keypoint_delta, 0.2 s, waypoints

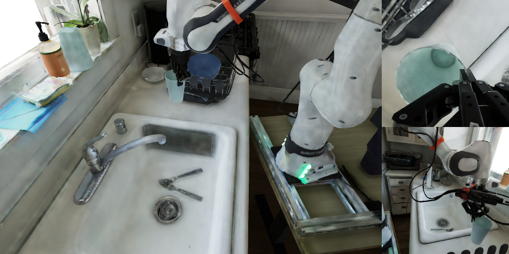R -44 487 774, -5 99 15, 48 15 -87, 3. Camera 660, 0 69 73, 100 0 0

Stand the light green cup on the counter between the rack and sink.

R498536501498501492494500500
